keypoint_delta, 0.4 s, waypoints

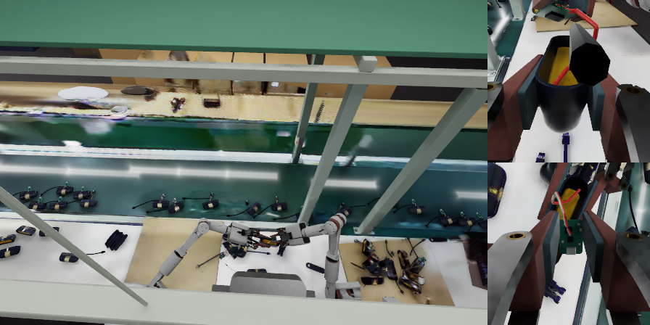R 139 1103 484, -55 80 22, -20 -38 90, 18. L 112 1151 488, 93 34 -14, -15 1 -99, 28. Camera 1289, 0 76 65, 100 0 0

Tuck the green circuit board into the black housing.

R504505491483486517498493509 L500498499505499527497500472
